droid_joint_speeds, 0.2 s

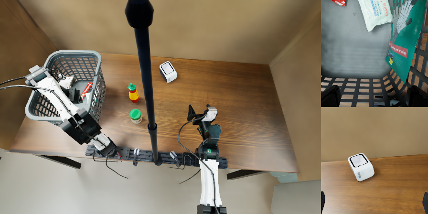R joints 1 2 1 0 -13 11, 244 -212 196, 97 23 -2, 22 -96 -18, 102. L joints 50 85 92 -91 10 41, 187 432 245, 22 -3 -98, 12 -99 6, 63. Camera -194 -28 988, 47 3 -88, 9 -100 2

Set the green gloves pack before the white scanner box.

[0.00, 0.00, 0.00, 0.00, 0.00, 0.00, 0.00, -0.07, -0.03, -0.55, 0.10, 0.04, 0.03, 0.39]
